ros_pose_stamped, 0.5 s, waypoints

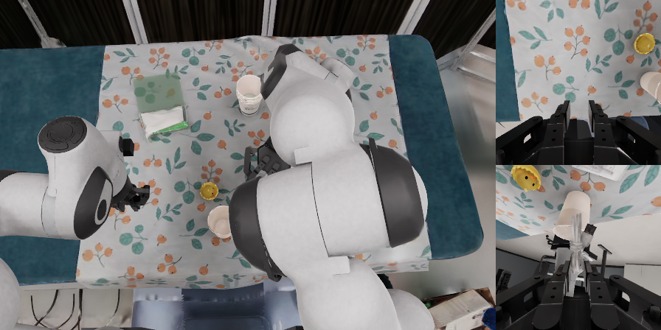R 351 -75 160, -65 56 -51, -56 -81 -18, 16. L 308 191 188, -2 -5 -100, 3 -100 5, 24. Camera 30 -48 1080, 38 -2 -92, -1 -100 2
right_pose: {position: {x: 0.3509, y: -0.0746, z: 0.1599}, orientation: {x: -0.841, y: 0.215, z: 0.444, w: 0.221}}
right_gripper: {position: 0.0158}
left_pose: {position: {x: 0.3076, y: 0.1912, z: 0.1880}, orientation: {x: 1.000, y: 0.015, z: -0.009, w: 0.025}}
left_gripper: {position: 0.0236}

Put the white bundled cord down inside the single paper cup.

right_pose: {position: {x: 0.3186, y: -0.0231, z: 0.1771}, orientation: {x: -0.759, y: 0.306, z: 0.526, w: 0.232}}
right_gripper: {position: 0.0000}
left_pose: {position: {x: 0.3075, y: 0.1911, z: 0.1880}, orientation: {x: 1.000, y: 0.015, z: -0.009, w: 0.025}}
left_gripper: {position: 0.0235}
